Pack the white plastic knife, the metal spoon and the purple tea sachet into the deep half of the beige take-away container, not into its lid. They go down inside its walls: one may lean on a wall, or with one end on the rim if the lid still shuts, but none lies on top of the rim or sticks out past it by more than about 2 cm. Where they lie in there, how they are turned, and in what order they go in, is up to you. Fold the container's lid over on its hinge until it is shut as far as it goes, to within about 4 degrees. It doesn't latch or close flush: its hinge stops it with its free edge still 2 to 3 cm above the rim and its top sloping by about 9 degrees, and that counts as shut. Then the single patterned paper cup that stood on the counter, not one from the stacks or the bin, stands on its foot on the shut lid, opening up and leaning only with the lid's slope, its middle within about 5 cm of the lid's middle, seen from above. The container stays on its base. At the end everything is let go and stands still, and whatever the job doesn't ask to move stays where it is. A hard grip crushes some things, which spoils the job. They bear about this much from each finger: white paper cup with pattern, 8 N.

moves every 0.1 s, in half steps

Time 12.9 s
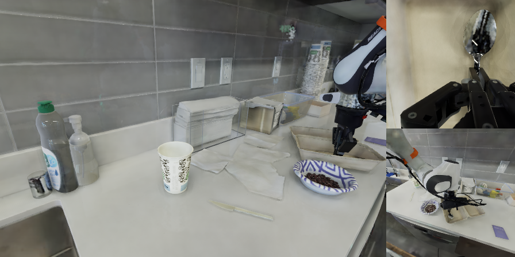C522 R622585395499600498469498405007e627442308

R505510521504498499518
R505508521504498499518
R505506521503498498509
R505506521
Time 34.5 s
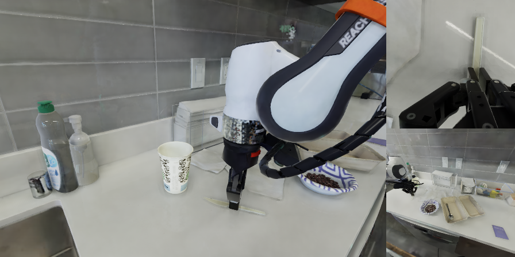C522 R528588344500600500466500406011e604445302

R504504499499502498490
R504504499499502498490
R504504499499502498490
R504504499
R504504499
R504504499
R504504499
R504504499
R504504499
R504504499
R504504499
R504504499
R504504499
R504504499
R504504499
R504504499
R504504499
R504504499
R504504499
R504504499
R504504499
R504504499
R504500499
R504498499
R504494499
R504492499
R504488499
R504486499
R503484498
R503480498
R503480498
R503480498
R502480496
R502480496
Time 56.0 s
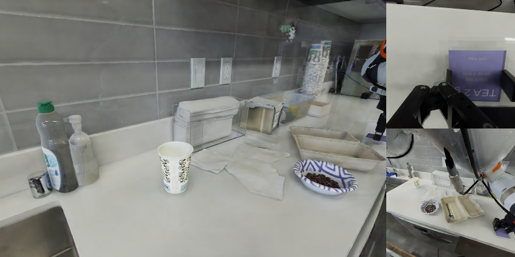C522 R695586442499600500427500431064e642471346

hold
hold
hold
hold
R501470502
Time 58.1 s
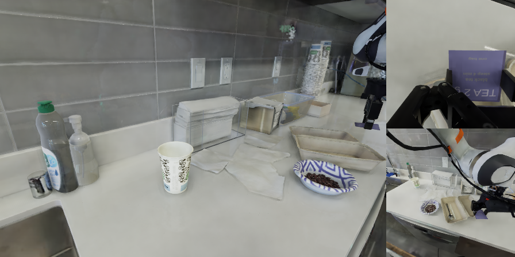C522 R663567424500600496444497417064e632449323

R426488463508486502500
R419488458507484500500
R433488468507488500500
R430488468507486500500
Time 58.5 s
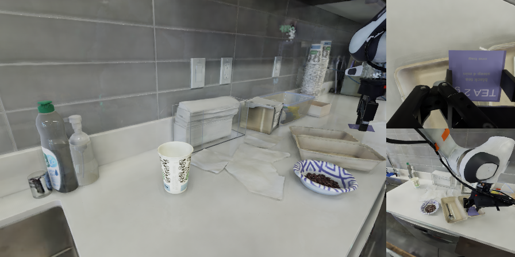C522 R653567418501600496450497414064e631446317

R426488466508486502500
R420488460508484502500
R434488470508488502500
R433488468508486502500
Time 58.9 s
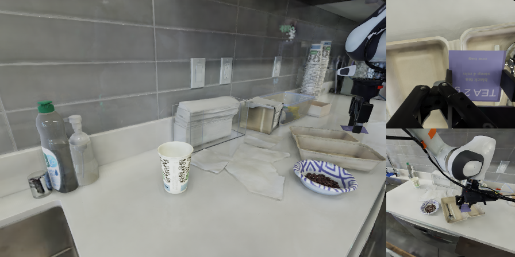C522 R642566412500600496457497410064e631443310

R429488466508484502500
R419490463507482500500
R435490472507486500500
R440512476508490502500
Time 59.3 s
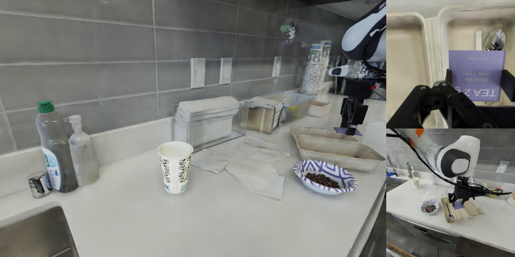C522 R631566406501600496464497407064e631441305

R447536478508490502500
R449552479507490500500
R459546486507492500500
R472546497507496500500
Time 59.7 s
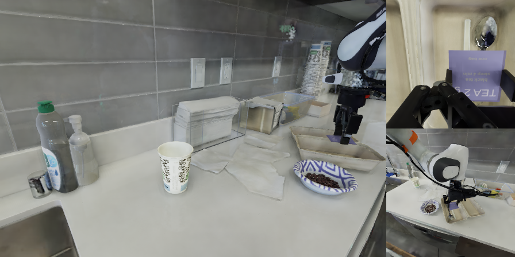C522 R625572401501600497469497405064e630441305

R486546507507498500500
R492548513507500500500
R493546514506500501500
R491542516
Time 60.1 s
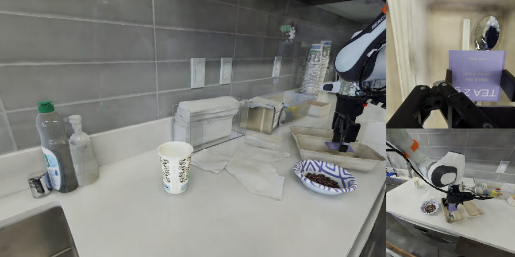C522 R624578400502600497469498405064e629442307

R488534518505500504500
R488530518505500504500
R488526518505500504500
R488526518505500504500
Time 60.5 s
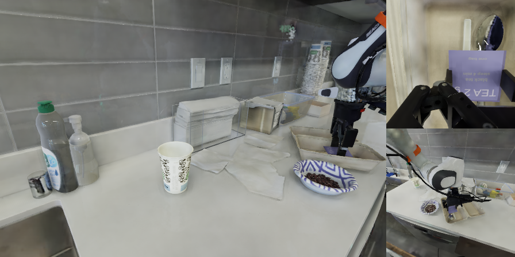C522 R624582400502600497469498405064e627443310

R488526518506500505500
R488520518506500505515
R490516517506498505515
R492510517507498503513
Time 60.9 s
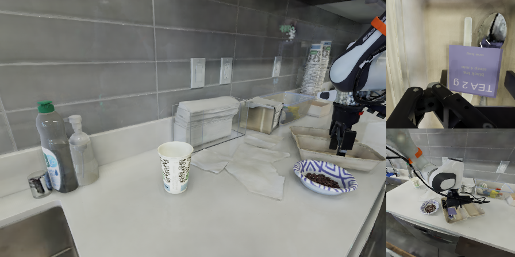C522 R624584400502600497468498405077e627443311

R492506517507498503500
R492506517505498504500
R491506516505498504500
R493506512505498504500
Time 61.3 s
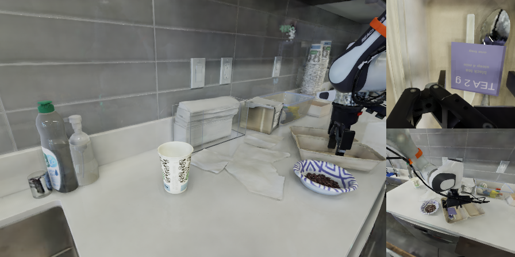C522 R623584401501600499468499405078e626443312

R497504509
R502502506
R504500502
hold
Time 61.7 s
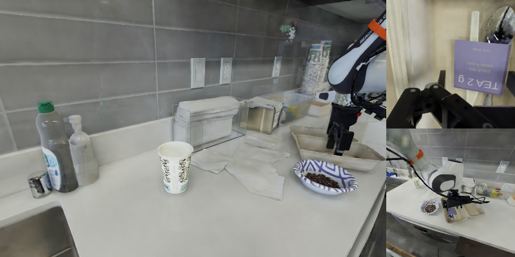C522 R623585402501600500469500405078e626444312

hold
hold
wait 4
R500450500
R500404500
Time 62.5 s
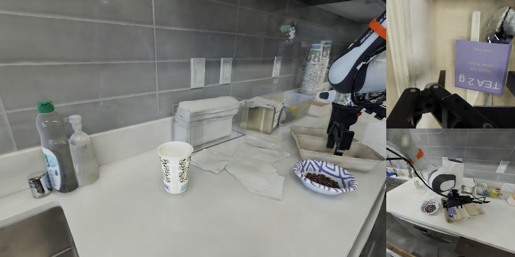C522 R622583403500600501469501405078e627443311

R509376506497504502460
R522362507494510502460
R537394509491526504460
R548432511485540506460
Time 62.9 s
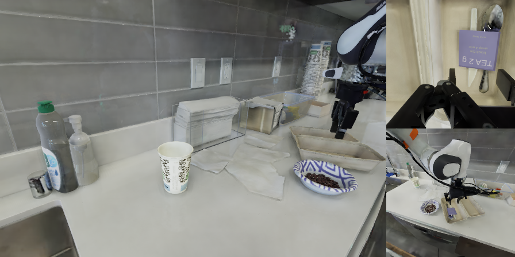C522 R624567405496600500464499407052e631440304

R554470516481548508468
R555492523479552512478
R554506533477554513487
R556514539477554513500
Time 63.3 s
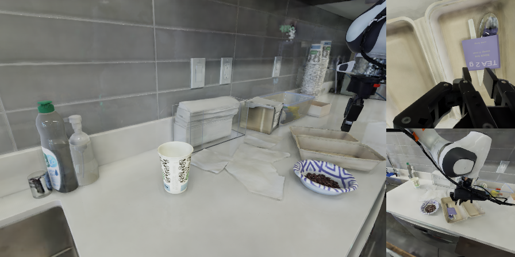C522 R631563408488599496446490416024e632441305

R556518544476554511500
R555520545475552512500
R555518545475552512500
R553516546475552512500
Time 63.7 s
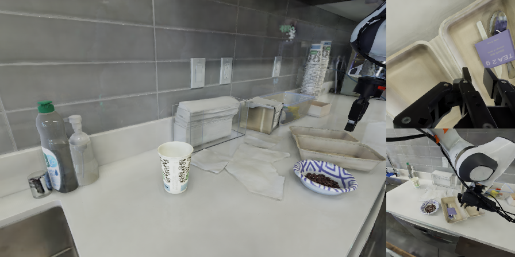C522 R639566413478597492428478434024e632445315

R555516545475554512500
R553514546476554514500
R552514545476554514500
R554514543476552514500
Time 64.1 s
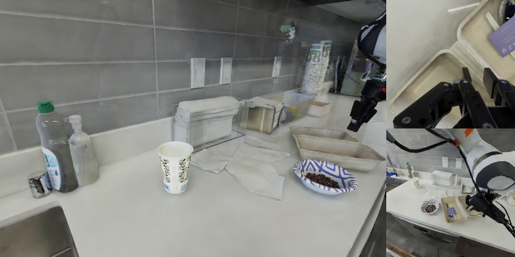C522 R648568420466594492415466459024e634450325

R554514543474552515500
R554512543474552515500
R554512543474552515500
R552512545474552515500
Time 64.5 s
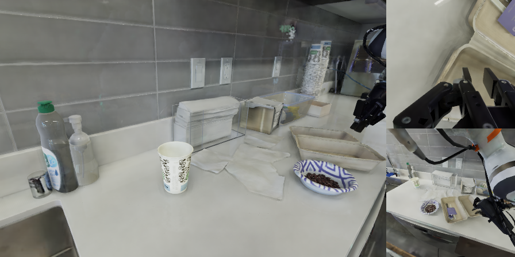C522 R656570425455589494412455485024e638456333

R550512541474548515500
R543510538475542512500
R536508531478536510500
R523506523482524505500
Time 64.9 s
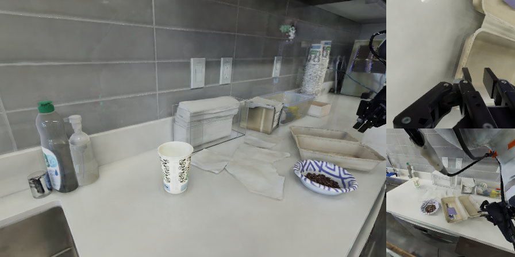C522 R662572430449586498414449504024e642461338

R517502518482520505500
R512500514485518506500
R513498513485518506500
R517500510485518506500
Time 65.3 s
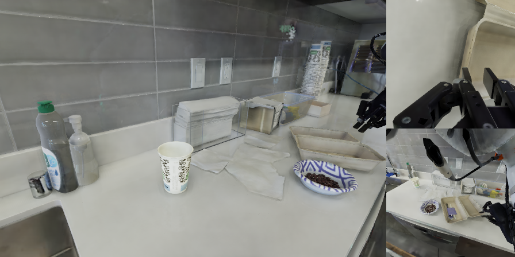C522 R665573433446584500417447514025e644464341

R517500510485518506500
R517500510485518506500
R512500507486514505500
R505498504488510503500
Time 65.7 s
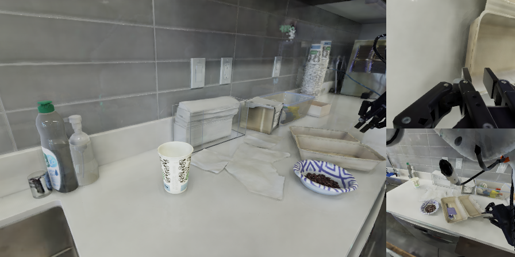C522 R667573435444583502419445521025e646466342

R501498502487506502500
R497496499488504501500
R499496498488504501500
R498496497488504501500
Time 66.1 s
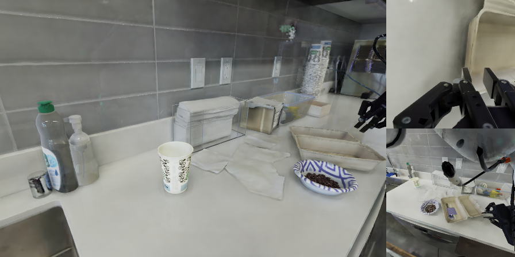C522 R667573435443582502420445523025e646467342

R501498497491502501500
R503500498493500500500
R503502498
R503502498
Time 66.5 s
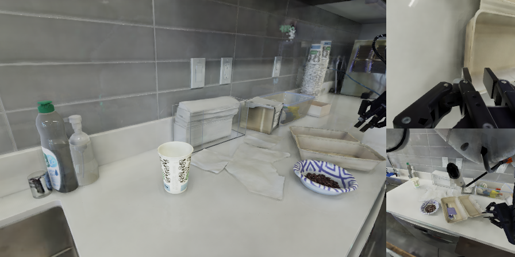C522 R667573435443582500421445526025e646468343

hold
hold
R499500496
R499500496
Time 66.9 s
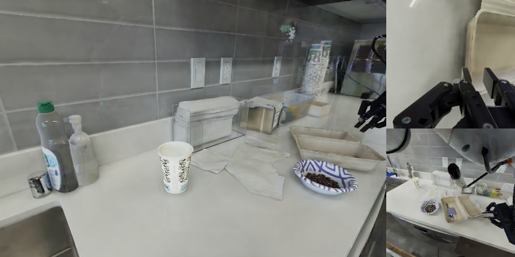C522 R667573435443582499421445526025e646468344

hold
hold
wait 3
R486514497
R477528499
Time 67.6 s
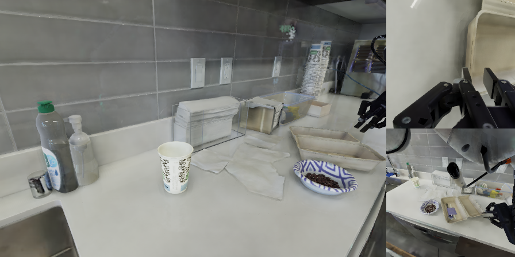C522 R667573435443582498420445526025e646468344

R472538497
R471544500503502498500
R478538503
R482532505504504499500
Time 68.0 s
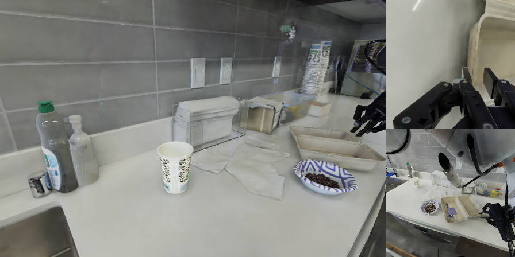C522 R663578434444583497419447526025e644469344

R483526507506502501500
R486526507506504501500
R485526510507504500500
R485526510507504500500
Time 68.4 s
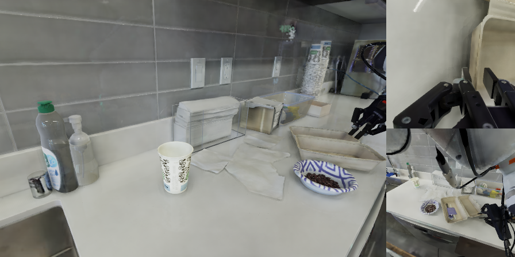C522 R662580433445583496419447526025e644469345

R482524510507504503500
R485520510507504503500
R488516511507504503500
R491514511508504502500
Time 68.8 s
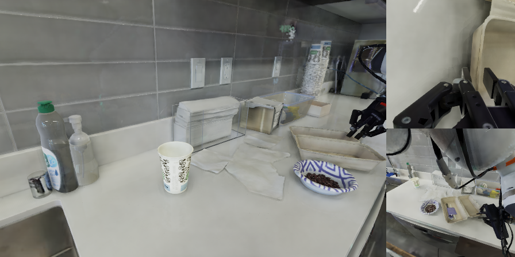C522 R661582433445583496419448526025e643470345

R492512513508504502500
R491510511508504502500
R491510511507504503500
R493508507507502503476
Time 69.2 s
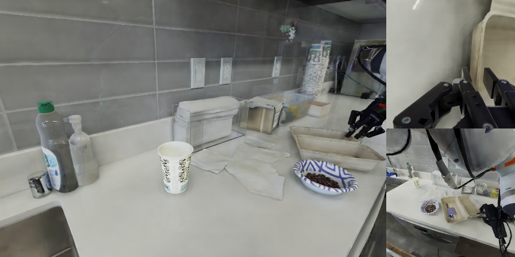C522 R660583434445583498419447527023e643470345

R495504503507500503476
R500502500504498502478
R502498499503498501488
R502496499
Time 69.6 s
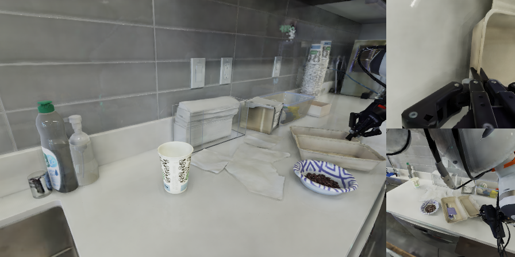C522 R659584435444583499420446526005e643470345

R502496499
R502496499
R503496498
R502498499
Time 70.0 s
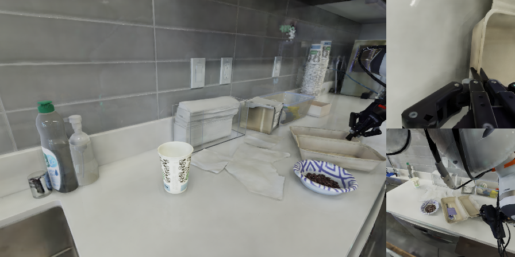C522 R660584435444583500420446525005e643469345

hold
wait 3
R501496497
R499494496502500499496
R499490496506500498496
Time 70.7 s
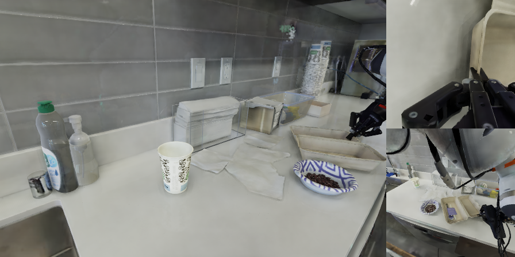C522 R660584435444583500420446525005e643469345

R499486496509500499496
R498482497513500498496
R496478498518500498496
R493474497523502499496
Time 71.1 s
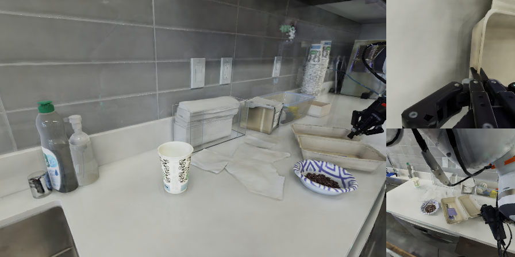C522 R661582435446584506419446521005e643465342

R492472496528502498496
R491468494530502494496
R491468494532502493496
R488466493532502493496
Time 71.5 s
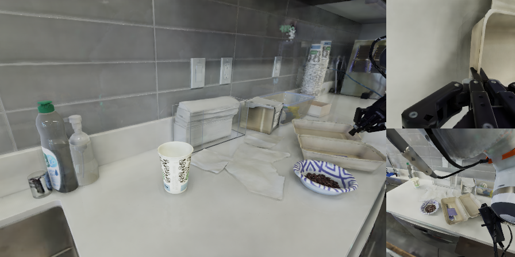C522 R661578435449584519417446513005e642459336

R488466493532502493496
R490466492532502493496
R490466492533502492496
R489468491533502492496
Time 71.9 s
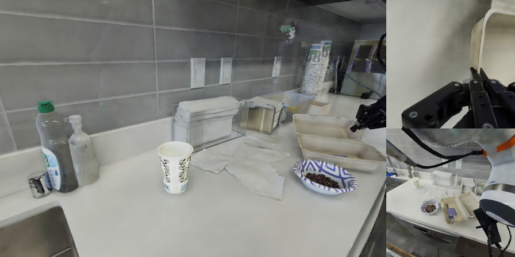C522 R661574435453582532414449505005e640454329

R489468491532502490496
R488468489532502490496
R490468490532500490496
R490468490533500492496
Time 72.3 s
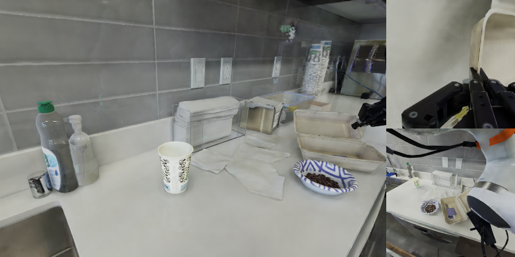C522 R660570434457578546412453497005e639449323

R492468488533500492496
R492470488532500490496
R493470490532502490496
R493470490532502490496
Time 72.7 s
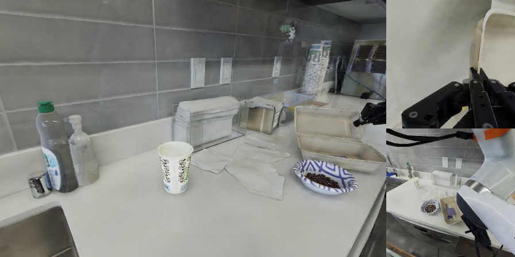C522 R659567432461572558409459491005e639446317

R494472492532500490496
R494472492530500491496
R496474493529500490496
R498476497526500492496
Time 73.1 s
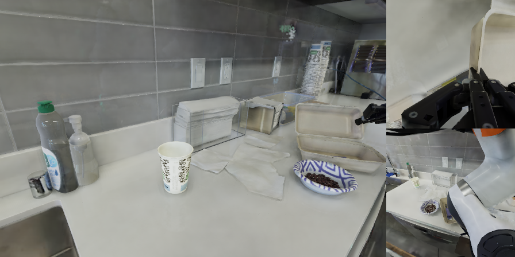C522 R658564430464564568408465485005e639444313

R499478498523500491496
R501480502522500493496
R501480504520502494496
R500482507517502496496
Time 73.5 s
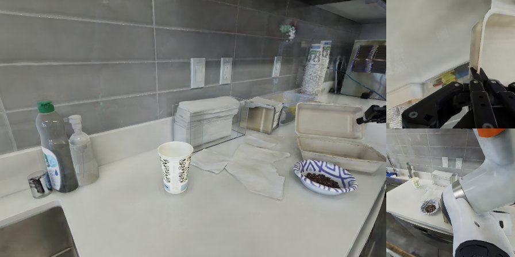C522 R658563428467560573406470483005e639443310

R501484509513500498496
R501486512511500498496
R502488513509500499496
R502488513507500500496
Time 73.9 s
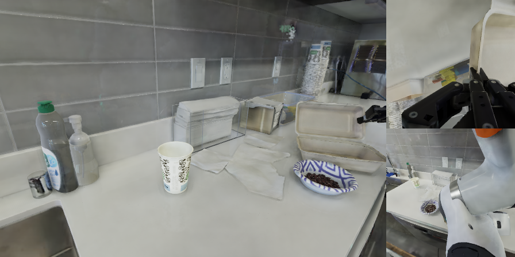C522 R658562428468558575406471482005e639442309

R503490515507500500496
R502490513
R502492513
R502494511
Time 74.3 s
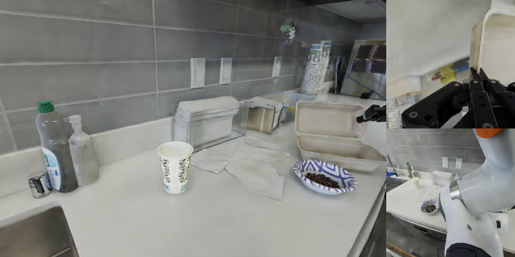C522 R658561428468556576406472481005e639442309

R504496509
R504498507
R504500507
R502502503
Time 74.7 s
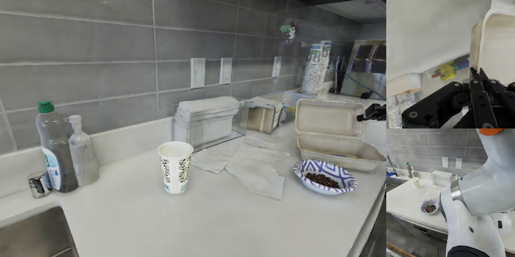C522 R658560429468555577406472481005e639442309

R499504503
R498506501
R498506501
R498506501
R501506502
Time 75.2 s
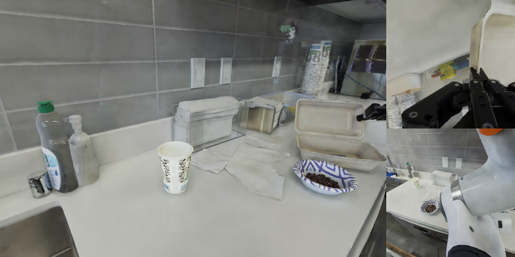C522 R658560429468555577406472481005e639442309

R501504502
hold
hold
hold
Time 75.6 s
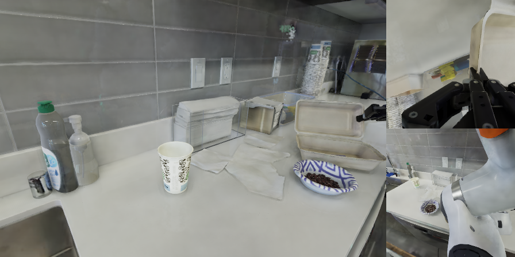C522 R658561430468556577406472481005e639443310

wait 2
R500502500
R500504500
R500504500498500501528
R500502500498500501528
R500502500498500501526
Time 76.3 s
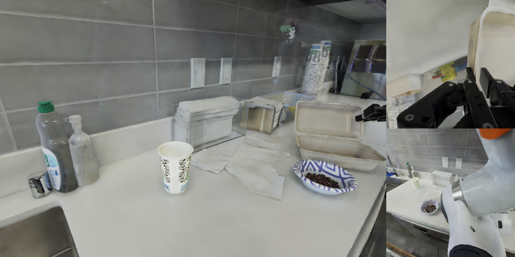C522 R658561430468556577406472481016e639443310

R499502498498500501517
R499502498498500501508
hold
hold
hold
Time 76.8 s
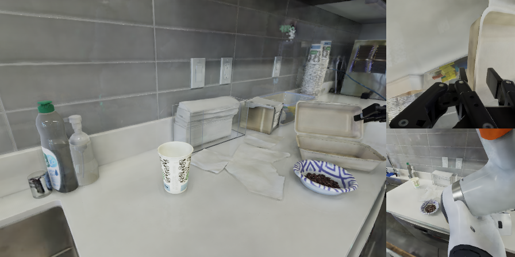C522 R658561430468556577406472481033e639443310

hold
hold
hold
hold
R500496493
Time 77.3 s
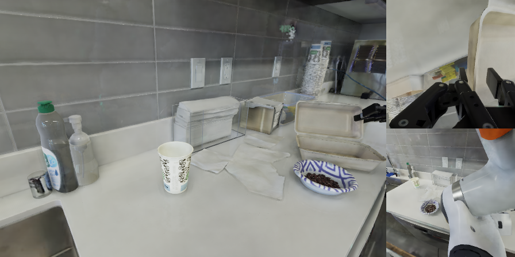C522 R658561430468556576406471482033e639443310

R504490488
R510474469
R516454453501498497500
R510442454498488487500
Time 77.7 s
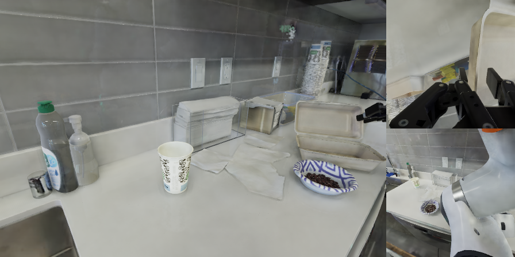C522 R660560428467558575406472480033e639442308

R499434460495478475500
R486432473491472465500
R477434484489470462500
R471444493489468459500
